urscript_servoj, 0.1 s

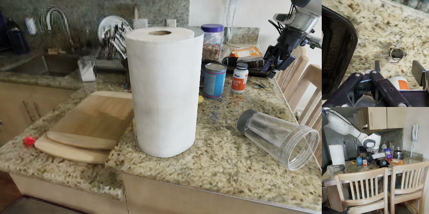R joints -19 15 -6 -108 30 122 -97, 606 -177 58, 20 32 -93, -83 55 1, 53. Camera 258 589 369, 69 -50 -53, -60 -80 -3
servoj([-0.3229, 0.2617, -0.0993, -1.8811, 0.5152, 2.1333, -1.6997])
rq_move(104)

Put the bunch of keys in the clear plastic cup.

servoj([-0.2821, 0.1863, -0.0989, -2.0284, 0.5278, 2.3075, -1.5178])
rq_move(105)
